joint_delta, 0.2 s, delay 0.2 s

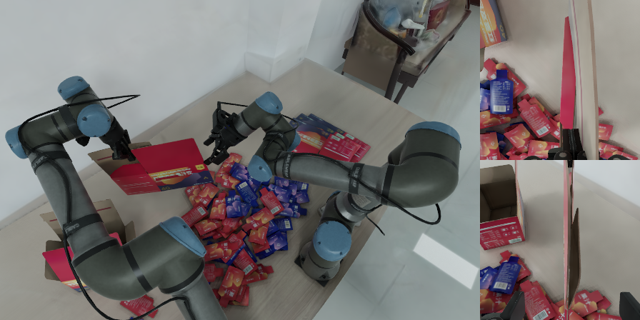R joints -76 -76 -122 -33 114 -25, 496 -207 337, 49 54 -69, 74 -67 0, 85. L joints -102 -133 -26 -117 80 -59, 676 -17 336, -13 -14 -98, 74 -67 0, 3. Camera -26 174 1097, 42 -46 -78, -73 -68 0

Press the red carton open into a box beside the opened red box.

R510468514531500510499 L495497494527529493497
